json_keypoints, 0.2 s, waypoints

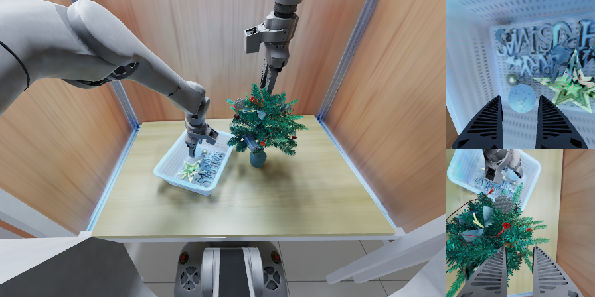R 508 -126 361, 18 1 -98, 98 8 18, 52. L 511 164 53, 32 14 -94, -90 37 -25, 75. Base. Head 0 45. Camera -115 27 679, 71 0 -71, 0 -100 -1
{"right": {"points": [486.3, -128.0, 479.2, 473.3, -129.3, 354.6, 543.4, -123.5, 367.8]}, "left": {"points": [472.4, 146.8, 165.3, 468.2, 180.9, 40.9, 553.3, 146.2, 64.8]}, "base": [0.0, 0.0, 0.000], "head": [-0.001, 0.780]}

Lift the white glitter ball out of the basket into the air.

{"right": {"points": [483.4, -129.4, 496.2, 470.1, -130.7, 371.7, 540.6, -124.7, 384.9]}, "left": {"points": [475.7, 148.4, 153.6, 470.3, 183.0, 29.0, 557.4, 147.5, 53.2]}, "base": [-0.1, 0.0, 0.000]}
